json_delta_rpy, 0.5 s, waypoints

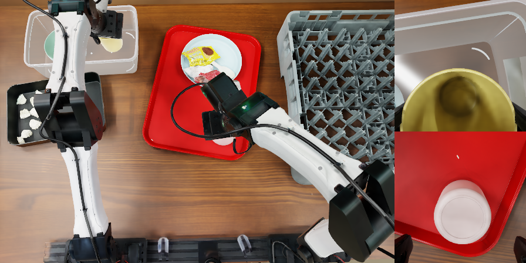R 302 -59 122, 30 4 -95, 12 -99 0, 85. L 599 265 118, 44 -6 -90, -12 -99 1, 76. Camera 17 27 914, 32 -1 -95, -3 -100 0

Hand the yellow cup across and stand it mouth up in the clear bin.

{"right": {"position": {"x": 12.4, "y": 3.0, "z": -55.1}, "rotation": {"roll": -0.3, "pitch": 0.7, "yaw": 0.0}}, "left": {"position": {"x": -0.8, "y": -2.1, "z": -27.9}, "rotation": {"roll": -0.4, "pitch": 0.8, "yaw": -0.2}, "grip": 0.37}}
